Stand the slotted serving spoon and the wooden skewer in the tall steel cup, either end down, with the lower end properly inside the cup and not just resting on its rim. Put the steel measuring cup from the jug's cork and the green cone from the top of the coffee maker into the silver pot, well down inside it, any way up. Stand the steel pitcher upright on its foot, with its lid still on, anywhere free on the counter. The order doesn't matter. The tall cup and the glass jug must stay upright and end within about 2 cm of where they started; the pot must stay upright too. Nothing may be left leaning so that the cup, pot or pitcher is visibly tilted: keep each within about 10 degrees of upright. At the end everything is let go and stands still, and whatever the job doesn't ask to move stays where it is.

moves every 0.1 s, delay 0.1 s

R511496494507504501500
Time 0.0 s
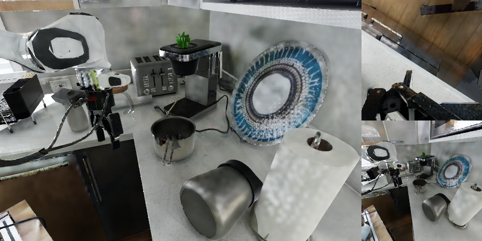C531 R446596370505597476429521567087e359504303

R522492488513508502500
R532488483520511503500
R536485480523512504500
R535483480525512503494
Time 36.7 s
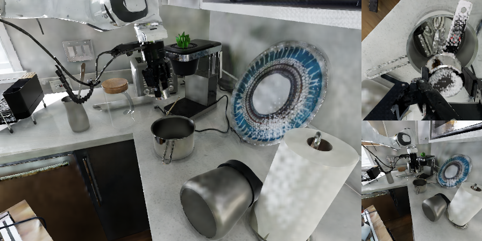C531 R485576414514598487544506590049e394509336

R527527477498509496490
R523524481498508497490
R521530490499509498490
R518536498500510498490
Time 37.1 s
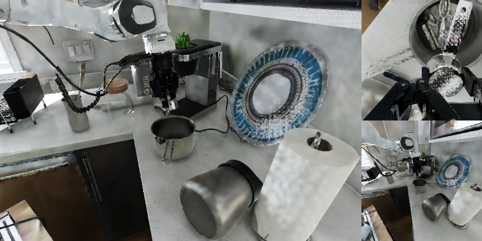C531 R491584408514598485549506587049e396509336

R517540503500510498490
R514545506500509499490
R512547507500509499490
R509536506500507499490
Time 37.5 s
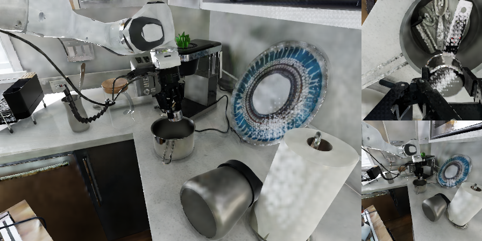C531 R494597410512598485555505583049e399512338

R506536503500505499490
R504536501499504498490
R503537499499503498490
R503536499499503498490
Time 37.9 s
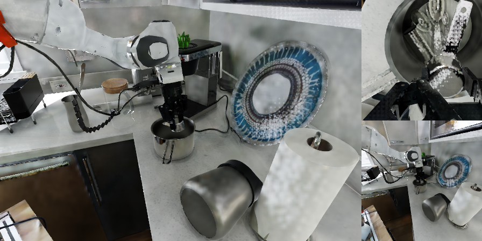C531 R495608411511598486557505582049e403514341

R503531498499502498490
R504520498499502497490
R504515498499502497490
R504512498498502497490
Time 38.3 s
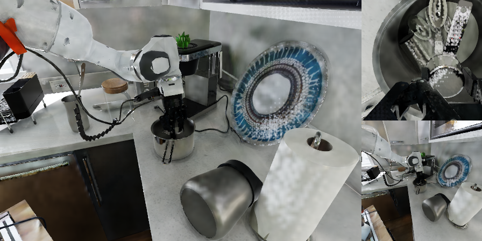C531 R495617411511598486557505582049e405515342

R504512497498502497490
R504512498498502497490
R504512498498502497490
R504511498498502497490
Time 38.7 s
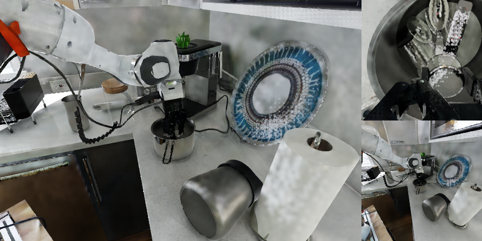C531 R495620411511598486557505582049e405516343

R504510498498502497490
R504509498498502497490
R504506498499502497490
R504504498499502497490
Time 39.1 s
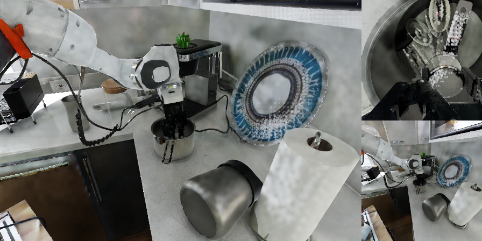C531 R495623411511598486558505582049e406516343

R504502498498502497490
R504501498498502498490
R504500499498502498490
R503500499
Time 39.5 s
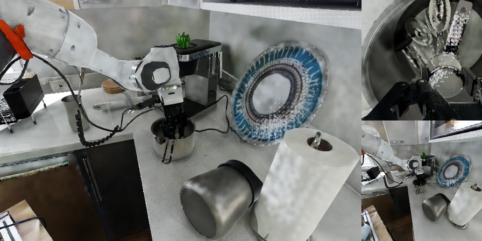C531 R495623410512598486558505581049e406516343

R502500501
hold
hold
hold
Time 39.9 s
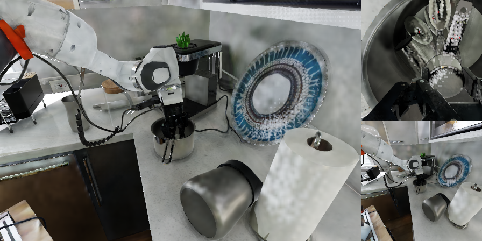C531 R495623410513598484559505580049e406517344

R502499500
hold
hold
hold
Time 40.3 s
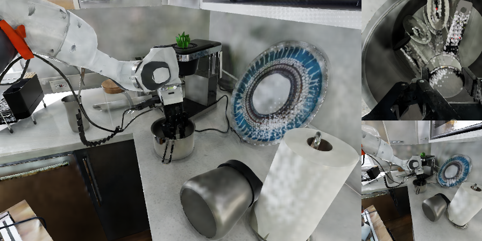C531 R496623410513598484559505580049e406517344

hold
hold
hold
R499500499500499500514
R499500499500499500510
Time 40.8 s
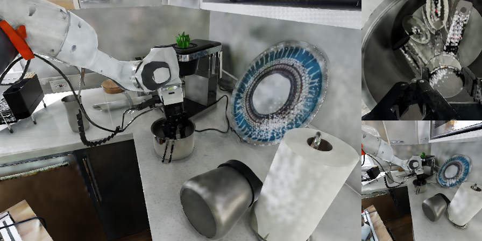C531 R496623410513598485559505580049e406517344

R499500499500499500510
hold
hold
hold
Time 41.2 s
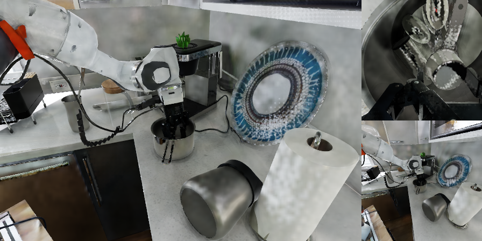C531 R496623410513598484559505580060e406517344

hold
hold
hold
hold
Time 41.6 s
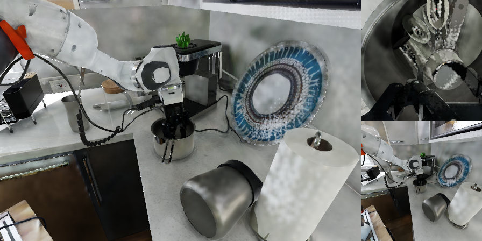C531 R496623410513598484559505581060e406517344

hold
hold
hold
hold
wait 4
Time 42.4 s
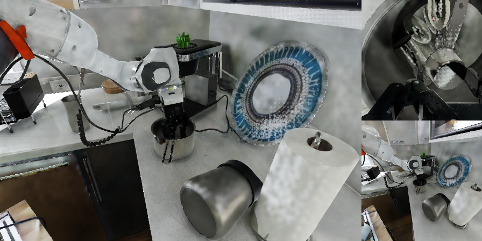C531 R496624410513598484559505581060e406517344

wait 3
R500484501
R500470501
R500457500
R499450499
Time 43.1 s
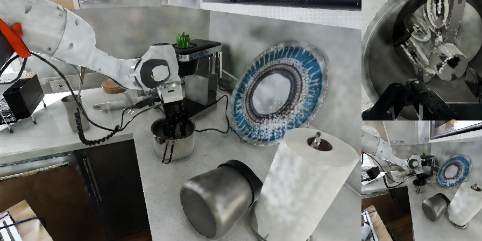C531 R496618410515598485558504581060e404515343

R499447500
R499448501
R497459506504507504500
R496470510509512506500
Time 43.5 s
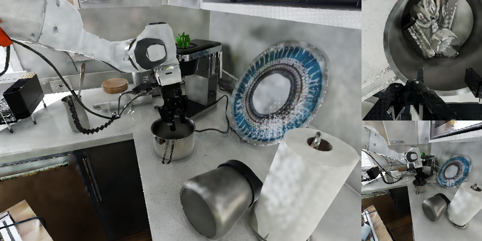C531 R496602409516598485559503581060e401512339

R493482518513518507500
R492489522515521508500
R490494528516523508500
R489496534517524507500
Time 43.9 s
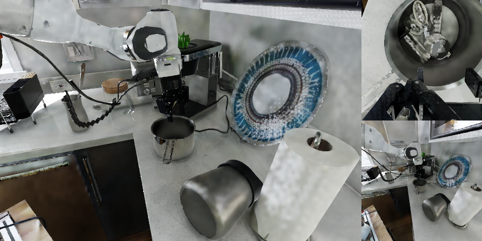C531 R494598413509600496571496570060e400512338

R489497538518524506493
R489498539519524506493
R487499539519524507488
R486501538518524507494
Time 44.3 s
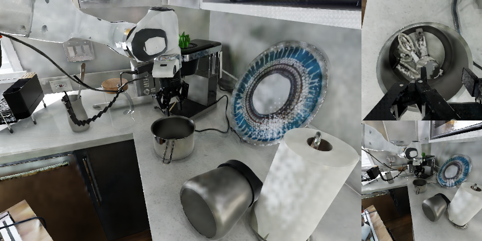C531 R491597424505599512585490552051e399511338

R486502538518524507489
R486503538518524506494
R485505539518524506487
R484508539518525507492
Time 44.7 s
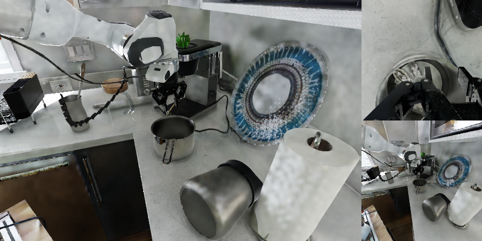C531 R488598435505596529594486530039e398511338

R483512540518525507487
R483516540518524507494
R483520541518524507491
R484524541518524507500
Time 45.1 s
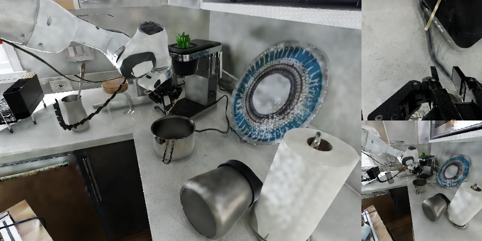C531 R483602446508590544599488507026e397511339

R487526540517523507500
R491527537515521507500
R494525533513518507500
R499518524509513506500
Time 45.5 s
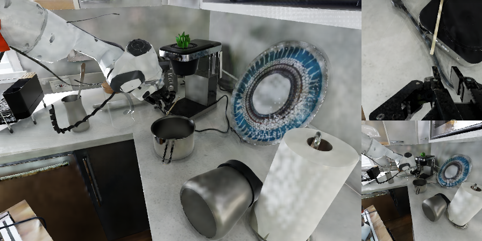C531 R478608455514582555599492487022e397512341

R502515521507511505500
R504513519506510504500
R503512520506509504500
R502513520506508504500
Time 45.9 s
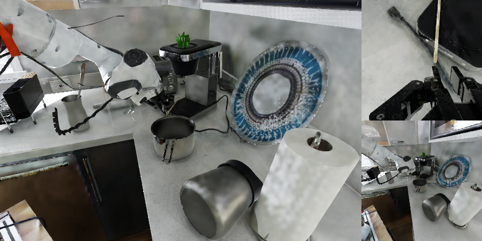C531 R479611458517580558598494479022e399513344

R502513519505507504500
R503513518505506504500
R504512518505506504500
R504511518505506504500
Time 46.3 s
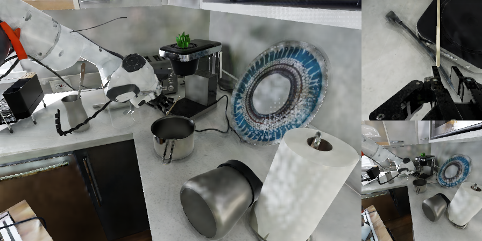C531 R478614460518578559597497474022e400515346

R505509517504504503500
R505507516504503503500
R506505515503502502500
R506503514503502502500
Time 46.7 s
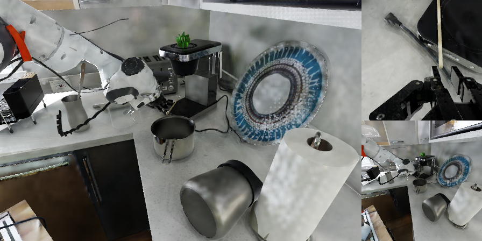C531 R477616462519578560596498472022e400515347

R506503513503502502500
R506503513503502502500
R505504511502501502500
R504504508
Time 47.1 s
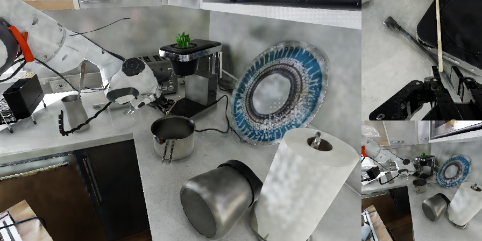C531 R478616464519577561596499471022e401516348

R503502505
R500500503
hold
R498498499
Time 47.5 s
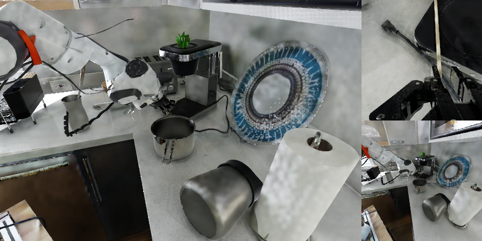C531 R480617465519576562596500471022e403518349

R498499498
R498499497
R498499497
R498499497
R499499497
R499499496
R499499496
R498499497
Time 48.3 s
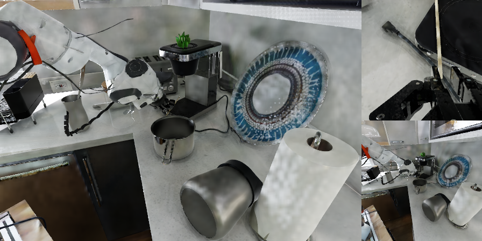C531 R480617466519576562596500471022e403518349

R498499497
R497499498
R498500498
R498500498
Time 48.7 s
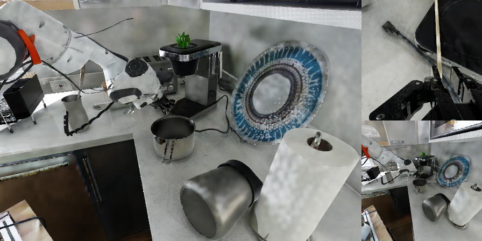C531 R479616465519577562596500471022e402518349

R499501498
hold
hold
hold
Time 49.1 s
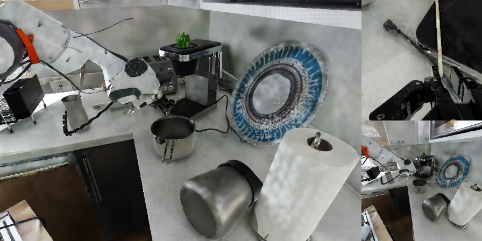C531 R479616465518577561596500471022e402517349

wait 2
R502506505
R504512511
R504512510
R506517514
R508518517
R511518519
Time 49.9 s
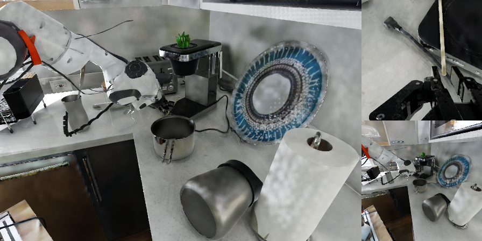C531 R478619465517577561596501472022e403518350

R511514518
R512513517
R513512517
R513511517501501497500
